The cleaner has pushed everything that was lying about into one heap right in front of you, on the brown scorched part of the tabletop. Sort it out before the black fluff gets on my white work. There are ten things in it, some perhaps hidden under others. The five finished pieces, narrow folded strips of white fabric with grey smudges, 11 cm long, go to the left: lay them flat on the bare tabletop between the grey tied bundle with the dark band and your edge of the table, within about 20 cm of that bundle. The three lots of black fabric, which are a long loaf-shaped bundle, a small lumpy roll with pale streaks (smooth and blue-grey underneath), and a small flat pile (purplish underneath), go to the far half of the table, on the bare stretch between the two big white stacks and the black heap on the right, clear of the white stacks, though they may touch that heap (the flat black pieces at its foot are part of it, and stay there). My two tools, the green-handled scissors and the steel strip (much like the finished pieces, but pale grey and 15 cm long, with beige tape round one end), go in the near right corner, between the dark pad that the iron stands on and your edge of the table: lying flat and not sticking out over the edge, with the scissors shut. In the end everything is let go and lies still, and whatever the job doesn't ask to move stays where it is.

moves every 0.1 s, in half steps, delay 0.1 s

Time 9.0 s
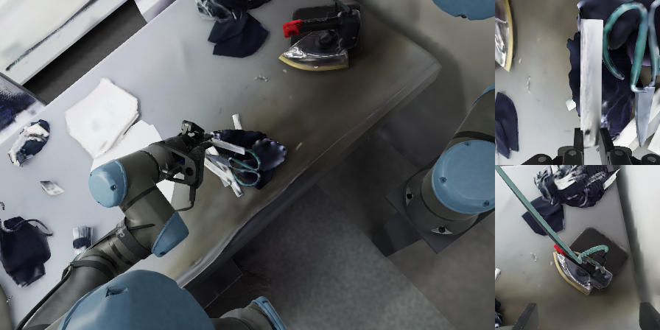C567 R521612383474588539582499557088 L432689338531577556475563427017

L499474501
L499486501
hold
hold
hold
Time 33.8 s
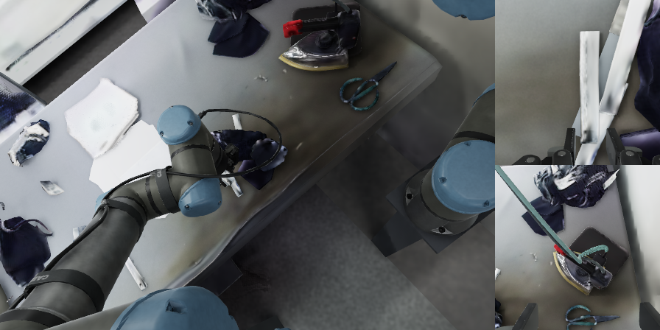C567 R521612383474588539582499557088 L438711318500600499564501577031

L500508500
L499508499
L499506499
L500506497
L500506500
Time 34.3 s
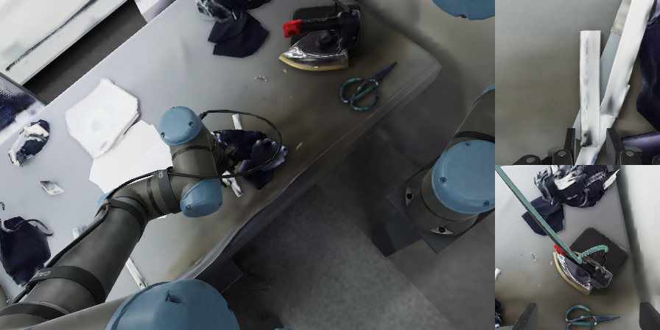C567 R521612383474588539582499557088 L438713318500600499564501577031

L500508500
L500508500
L500506500
L500506497
L499504499500500500469
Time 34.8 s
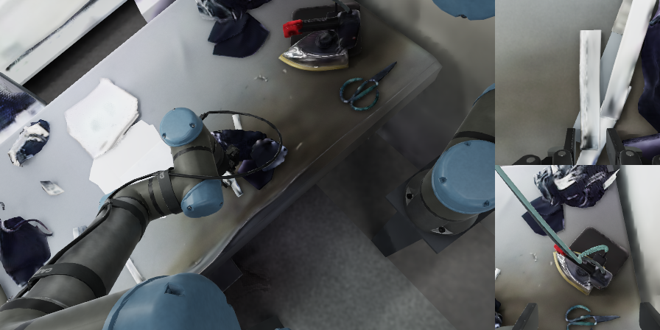C567 R521612383474588539582499557088 L438714318500600499564501577031

L499502499500500500469
L500502500500500500471
L500502500500500500482
L500502500500500500483
L499502499500500500483
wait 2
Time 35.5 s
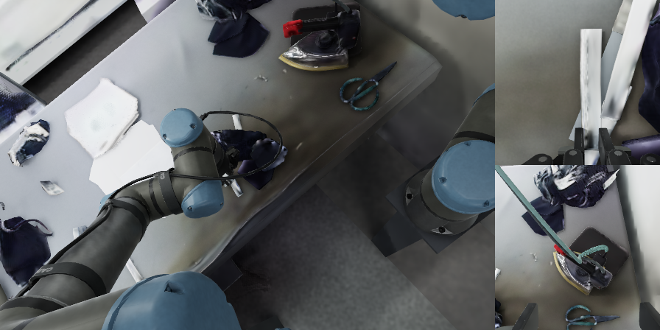C567 R521612383474588540582499557088 L438714318500600500564500577015

L502496496500500500485
L500500500500500500495
L500496497
L500500500
hold
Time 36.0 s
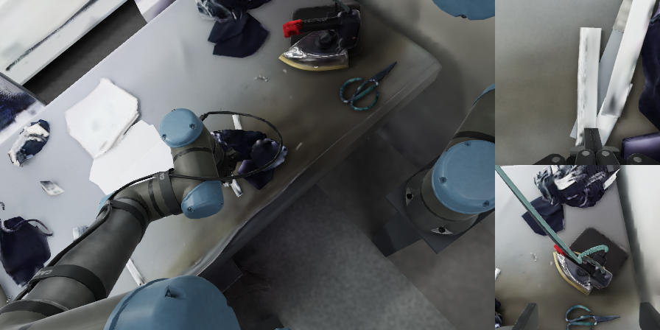C567 R521612383474588540582499557088 L438714317500600499564501577000

hold
hold
L500494500500500500533
L500490500500500500533
L500488500500500500531
L500490500500500500517
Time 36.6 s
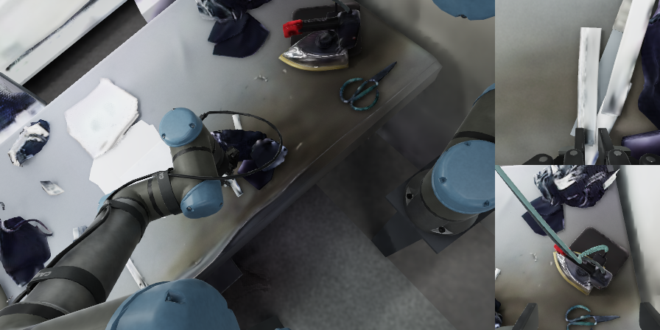C567 R521612383474588540582499557088 L438713317500600499564501577029

L500492500
L500496500
hold
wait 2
L503500497500506500500
L512500486500524500500
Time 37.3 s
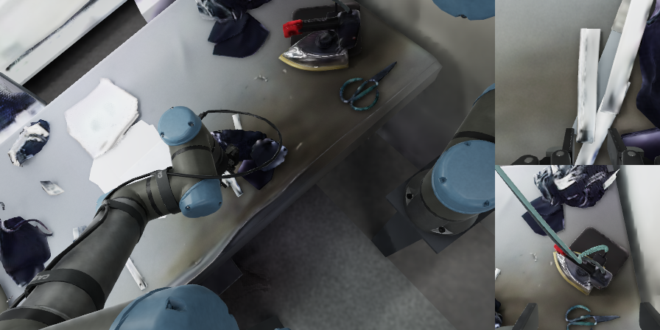C567 R521612383474588540582499557088 L438712317500600499564501577033

L523500472500544500500
L528502463501558501500
L526502464501556501500
L519502474500540500500
L510502488500520500500
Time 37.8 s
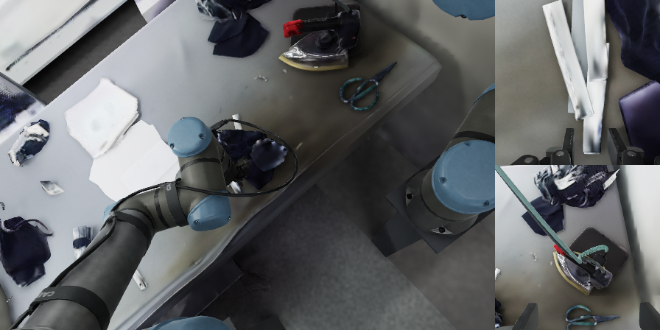C567 R521612383474588540582499557088 L444712311499600500588500548033

L503502494
hold
hold
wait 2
L501510499
L500520500
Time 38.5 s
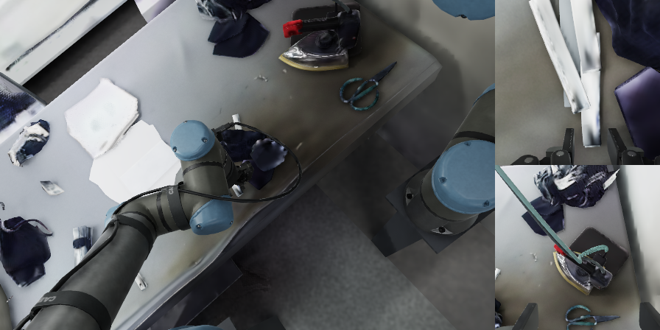C567 R521612383474588540582499557088 L444712311499600500589500546033

L500524500
L499516499499498499467
L499506499499498499467
L500502500500500500469
L500500500499500501482
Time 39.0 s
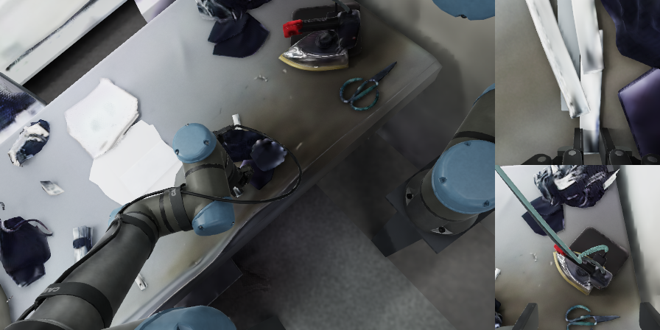C567 R521612383474588539582499557088 L444715310500600500589500546017

L500500500500500500483
L501502499500500500483
hold
hold
hold
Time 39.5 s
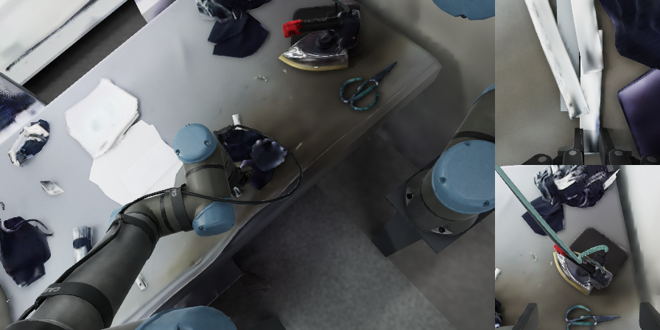C567 R521612383474588539582499557088 L444715311500600500589500546017

hold
L506500494
L510500490
L514500486
L514500486
L514500489
L513500490
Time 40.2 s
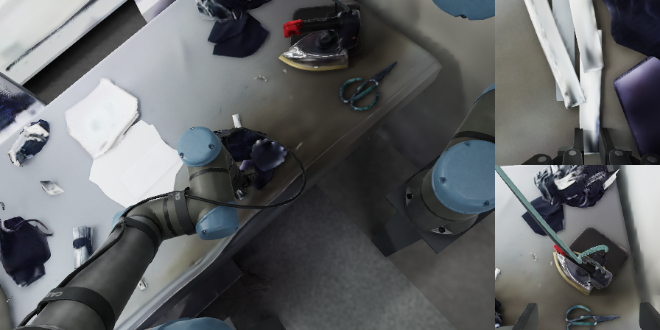C567 R521612383474588539582499557088 L446715308499600500589501546017

L512500492
L509500492
L509500492
L507500493
L507498493
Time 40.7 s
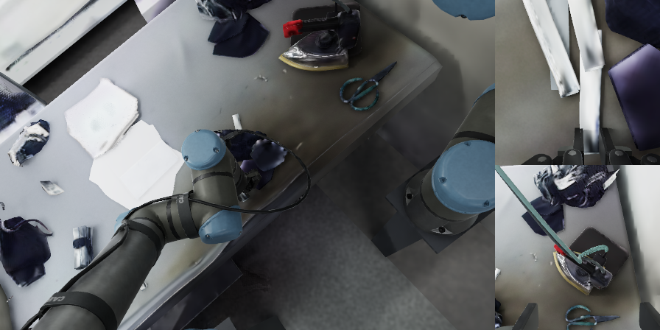C567 R521612383474588539582499557088 L448715307499600500589501546017

L506498494
L506498494
L506500497
L506500497
L506498497
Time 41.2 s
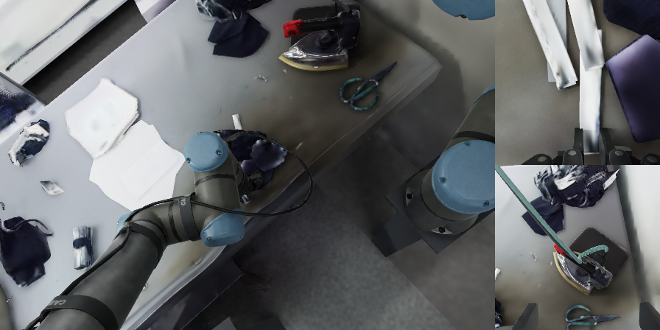C567 R521612383474588539582499557088 L450715306499600500589501546017

L504498496
L504498496
L506498497
L506498497
L506498497
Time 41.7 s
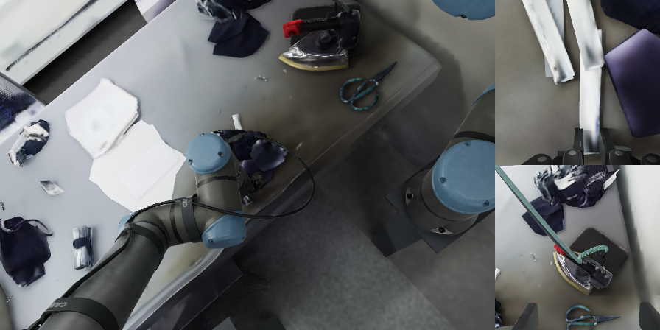C567 R521612383474588539582499557088 L451715305499600500589501546017

L503500497
L504498499
hold
hold
hold
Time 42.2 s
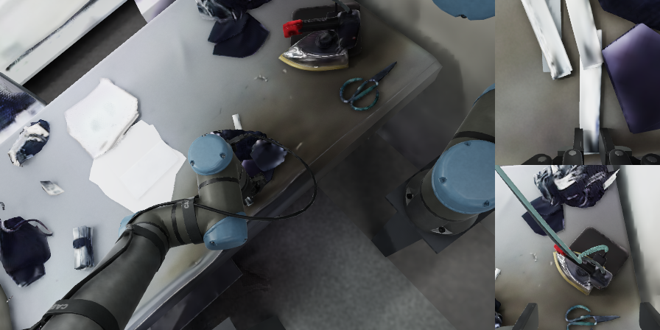C567 R521612383474588539582499557088 L451715304499600500589501546017

hold
L502488496489500494490
L503476494479500490490
L502468496473500487490
L506470492478500488490
L506472486478500488490
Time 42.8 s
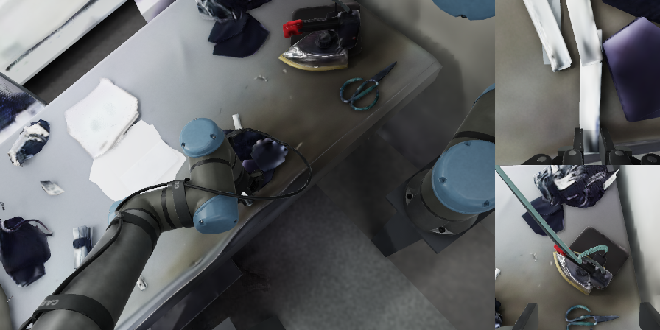C567 R521612383474588539582499557088 L452711303506599486589501546017

L509474483478500488490
L506478489483500491490
L506482486485500493490
L508482482485500493490
L510478479483500491490
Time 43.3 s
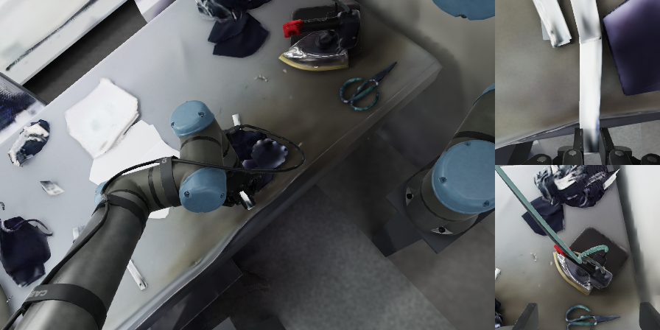C567 R521612383474588539582499557088 L454706299514595472589501545017

L512478478483500491490
L507482485487500493490
L506482486489498494490
L507482485490498496490
L510478479490500496490
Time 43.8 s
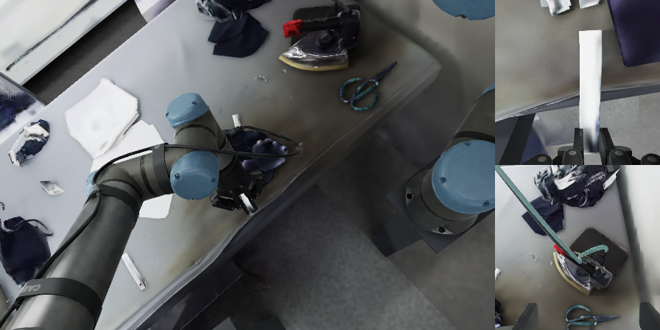C567 R521612383474588539582499557088 L457701294519590461589501546017

L510476479492500494490
L507482487494500497490
L503480494
L500474500
L501474499
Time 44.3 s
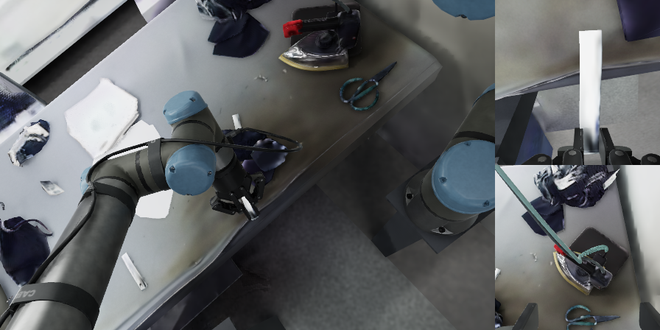C567 R521612383474588539582499557088 L458697291521588458589501546017

L501484501
L500496500
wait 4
L491502503
L472506505506498497490
L442512508510496496490
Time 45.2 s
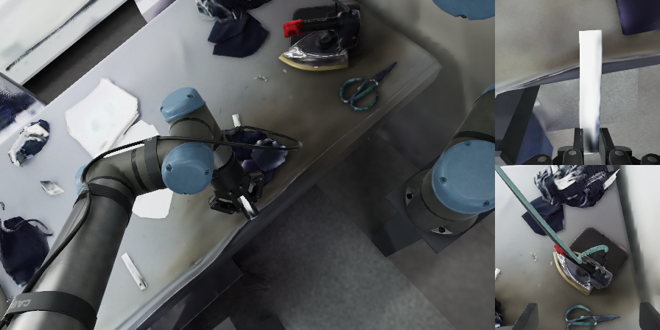C567 R521612383474588539582499557088 L457695291521589459589500546017

L412520506516494496490
L385524501520492498490
L364528491524490499490
L349530478524488502490
L341532463525488506490
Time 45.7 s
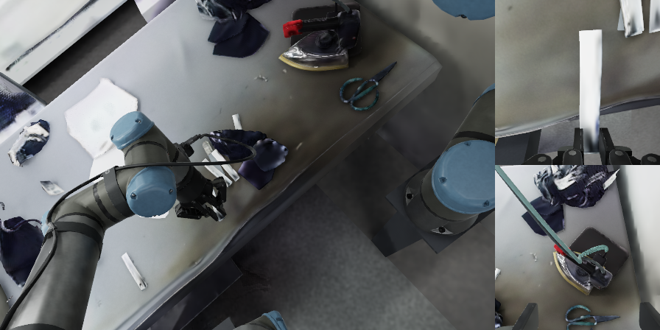C567 R521612383474588539582499557088 L431701291525594475585491551017

L336534446525488509490
L339532429525488512490
L348530413521488516490
L362526402518490519490
L380524394514490520490
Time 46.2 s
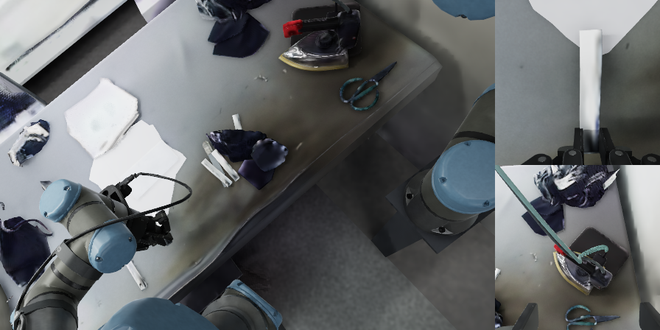C567 R521612383474588539582499557088 L395708274516599494581490557017

L397522391509490519490
L418520393505490517490
L436516404502492517490
L454512417501494516490
L468508437500496511490
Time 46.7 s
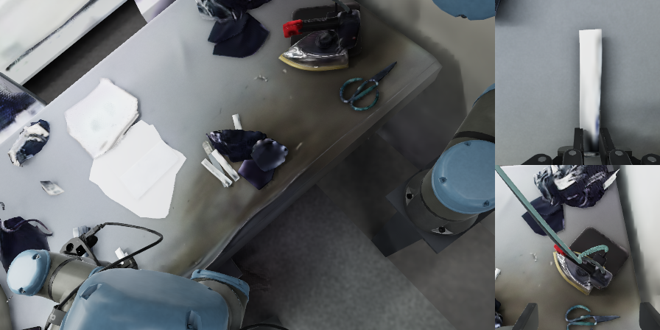C567 R521612383474588539582499557088 L377712252502600500578499562017

L483506461500496506490
L492502483
L499502496
hold
hold
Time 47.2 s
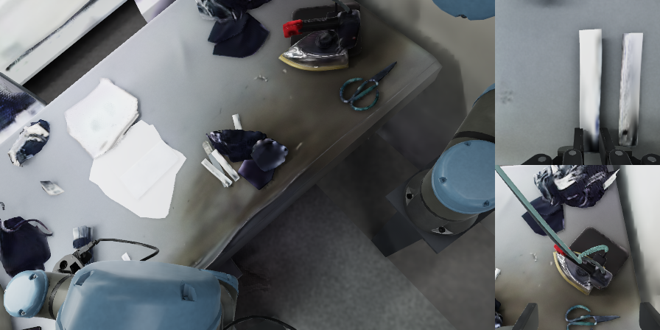C567 R521612383474588539582499557088 L375712247499600500577501564017

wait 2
L501506499
L501512499
L500512500
L500508500
L500504500500500500514
L500504500500500500511
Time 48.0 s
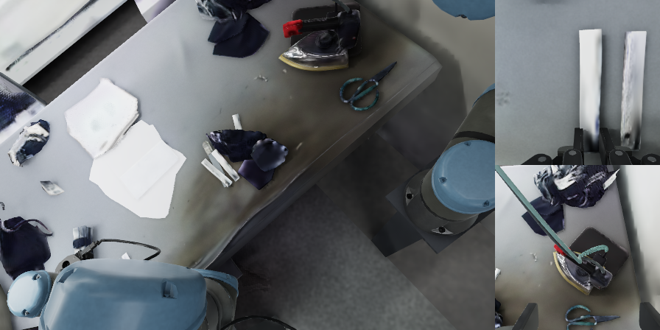C567 R521612383474588539582499557088 L375714247499600500577501564017

L500502500500500500511
hold
L500496500
L500494500
L500482500
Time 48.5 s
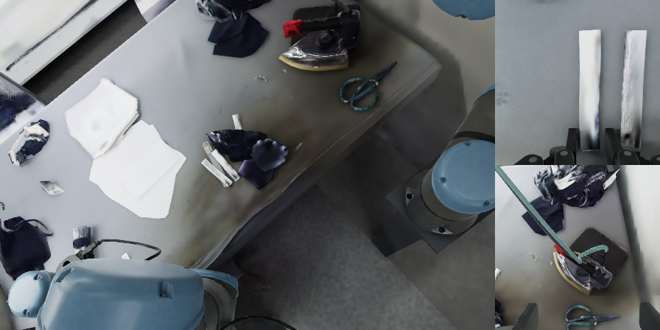C567 R521612383474588539582499557088 L375714247500600500577500564028

L497474500
L497466500500500500509
L497466500500500500509
L497464500500500500509
L497464500
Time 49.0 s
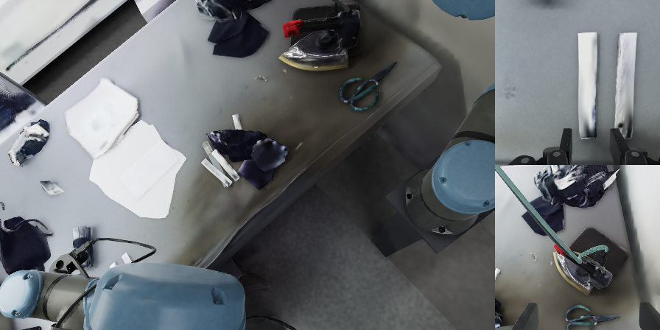C567 R521612383474588539582499557088 L375708247500600500577500564037

L497466500
L497478500
L497490500
hold
hold
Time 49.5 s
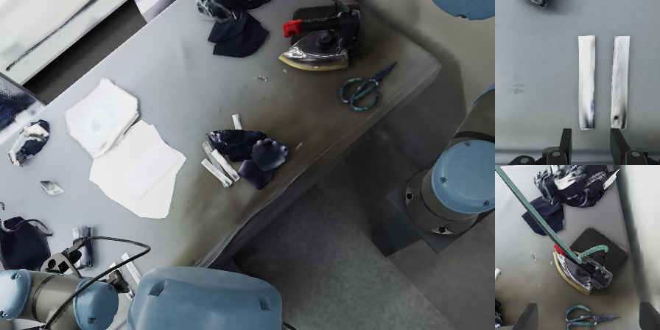C567 R521612383474588539582499557088 L375703247500600500577500564038

L498496504
L499494520
L500488541
L505484564500498500500
L511480584
L521478604500494500500
L532474618
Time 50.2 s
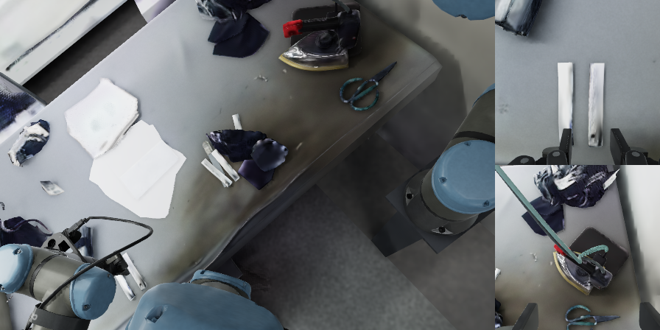C567 R521612383474588539582499557088 L376700261500600500576500565038

L548472631500494500500
L563474639500494500500
L581476644500494500500
L598478641500494500500
L613478636500494500500
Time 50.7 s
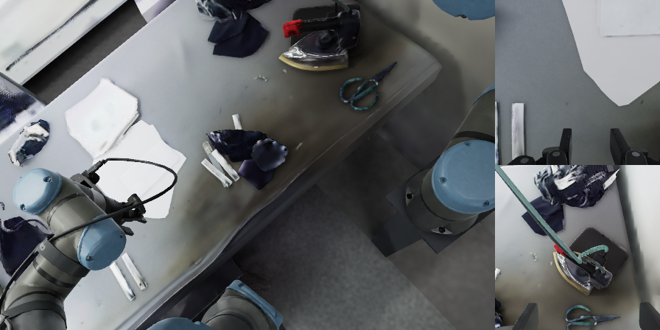C567 R521612383474588539582499557088 L391694293499600500573501568038

L624482625500494500500
L630484611500494500500
L631488594
L623490577500496500500
L606492559
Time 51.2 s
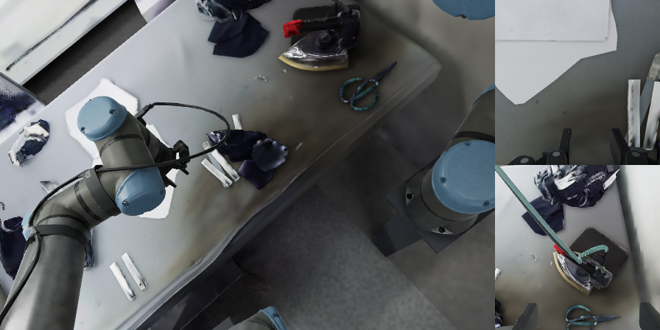C567 R521612383474588539582499557088 L420690317499600500570501571038

L582494540499496499500
L552498523
L524500511
L506500503
hold
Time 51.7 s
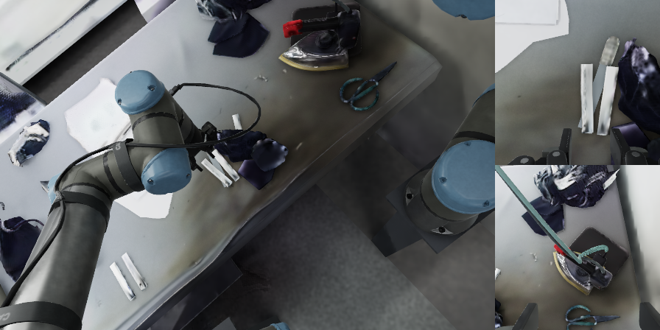C567 R521612383474588539582499557088 L431689323500600499569501573038

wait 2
L488528514501500499500
L461590540504498496500
L435648556507498493500
L439642544506498494500
L468578519
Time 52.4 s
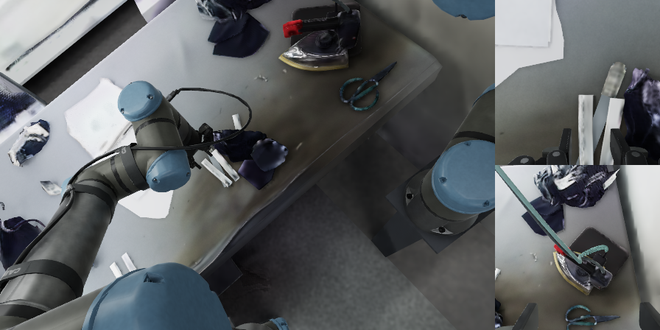C567 R521612383474588539582499557088 L422709331503600503568496573038

L493522501
hold
hold
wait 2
L500512500500500500489
L501524501500500500489
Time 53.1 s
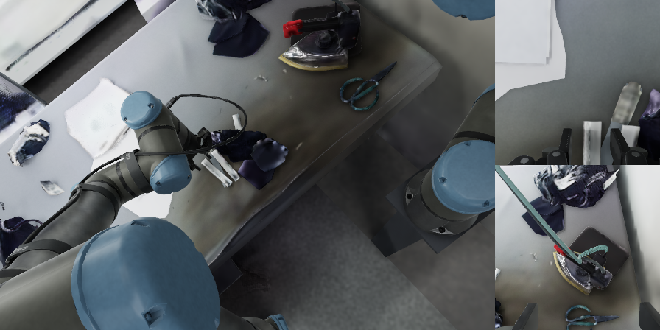C567 R521612383474588539582499557088 L421712331503600503568496573037

L501524501500500500490
L501514499500500500473
L501504499500500500473
L500504500500500500475
L500502500500500500482
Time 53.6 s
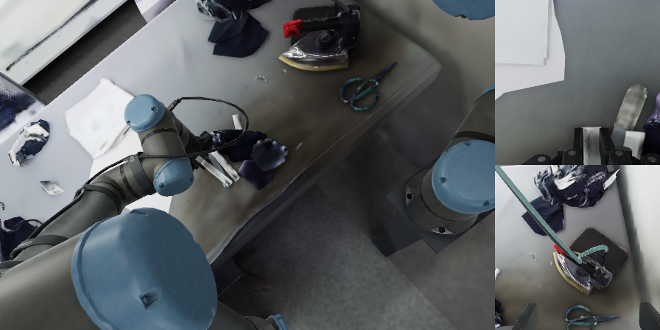C567 R521612383474588539582499557088 L421715331503600503568496573018

L500502500500500500482
L501502499500500500482
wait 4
L501490499
L501478499
L500466500
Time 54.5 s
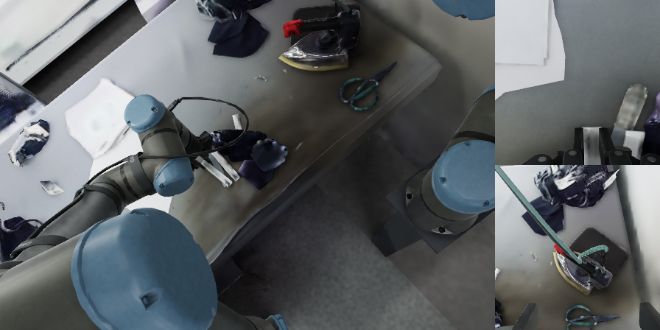C567 R521612383474588539582499557088 L421714330503600503568496573017

L498464504
L500474503
L500474503
L500470503
L500462503
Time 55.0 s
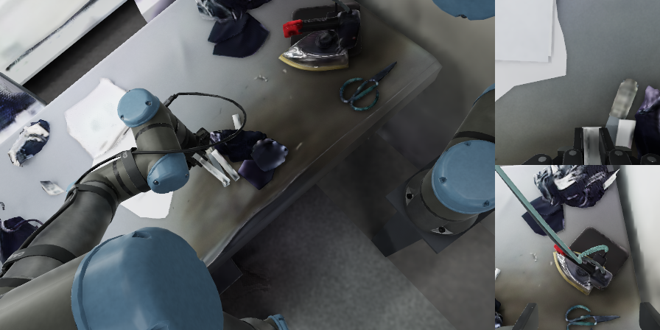C567 R521612383474588539582499557088 L421707331503600503568496573017

L500464503
L500464503
L500466503
L500478503
L500490503
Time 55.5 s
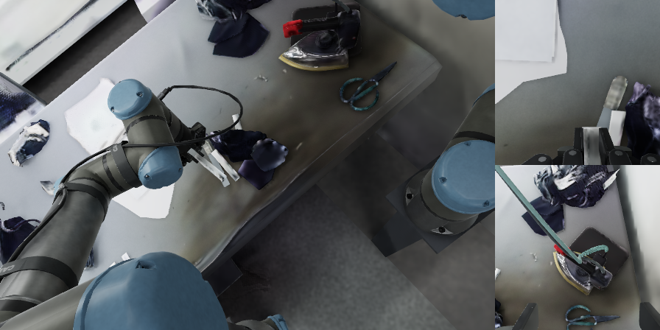C567 R521612383474588539582499557088 L421701331503600503568496573017

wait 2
L490498498
L462502486
L422508467500504500490
L385514443500506503490
L359518421500506503490
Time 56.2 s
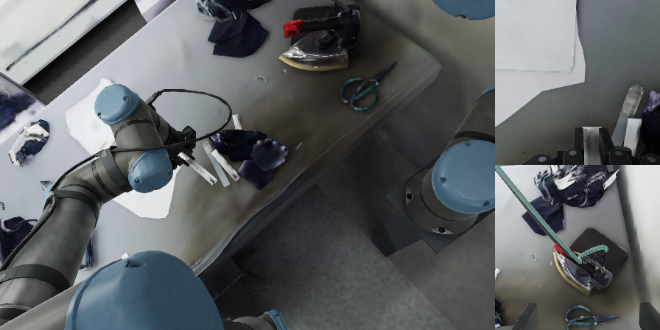C567 R521612383474588539582499557088 L409702326503600503570496572017

L343520398498506504490
L336522377500506503490
L342524357498508504490
L354524344497508503490
L374524336497508503490
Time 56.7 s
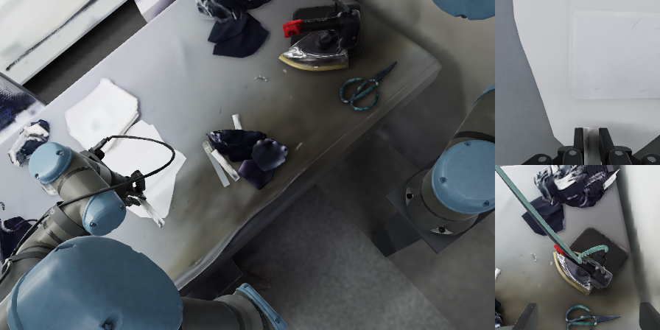C567 R521612383474588539582499557088 L374707298500600502573498568017

L395522335497506503490
L418522341499506501490
L439518357497506500490
L459516379497506500490
L474512409
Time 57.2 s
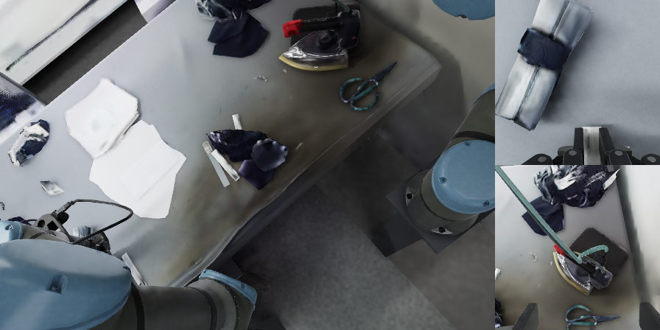C567 R521612383474588539582499557088 L356711264500600500577500564017

L487508443
L495502474
L499500493
hold
hold
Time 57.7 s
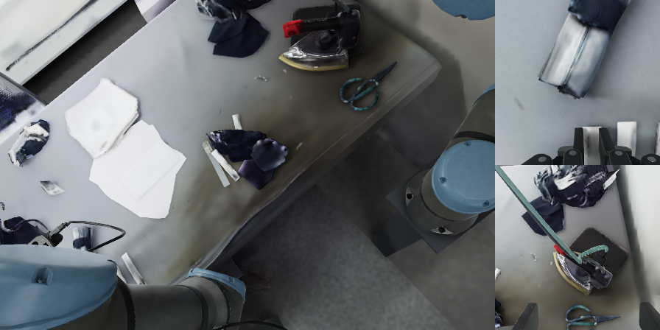C567 R521612383474588539582499557088 L354712257499600500577501564017

hold
L499506499
L499512499
L501514499
L503510500
L501506499499500499514
L501504499499500499511
L500502500500500500511
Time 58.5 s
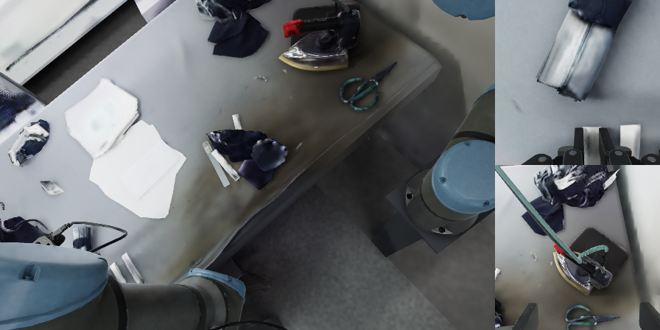C567 R521612383474588539582499557088 L354714257500600499577501564025

L501500501
L501498501
L501494499
L500484500
L500474500
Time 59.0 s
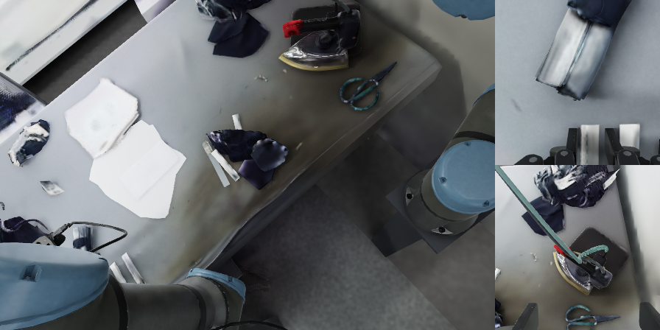C567 R521612383474588539582499557088 L354714257500600500577500564028

L497466500500500500510
L499466501500500500510
L497464500500500500509
L499466501
L497464500
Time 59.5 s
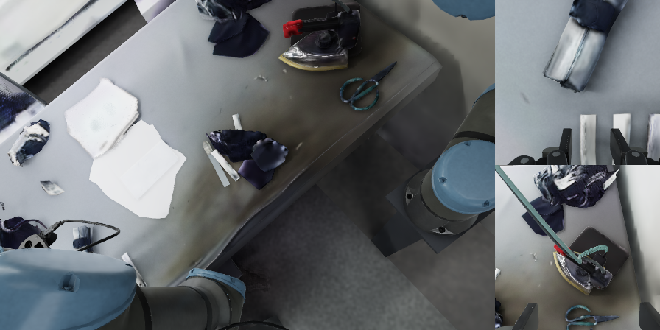C567 R521612383474588539582499557088 L354706257500600500577500564038

L497478500
L497490500
L500500500
hold
L500496500500500500540
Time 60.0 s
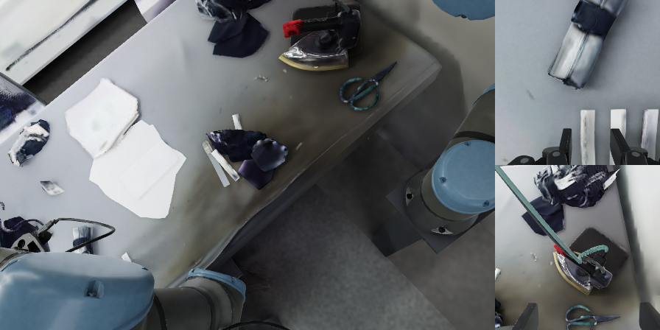C567 R521612383474588539582499557088 L354703257500600500577500564038

L500492500500500500540
L500492500500500500540
L497494500500500500534
L497498500500500500520
L497498500500500500507
